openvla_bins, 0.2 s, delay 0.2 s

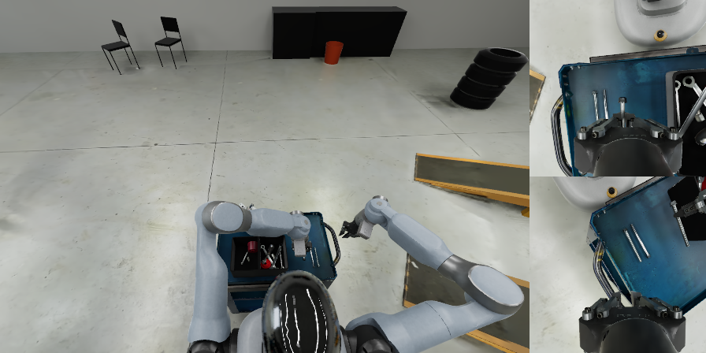R 381 296 1071, -19 55 81, -87 -48 12, 17. L 192 383 1066, 22 63 75, -97 11 19, 7. Camera 1158, -1 -68 -74

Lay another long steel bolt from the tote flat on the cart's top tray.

128 128 128 128 128 128 44 129 145 147 128 127 125 0
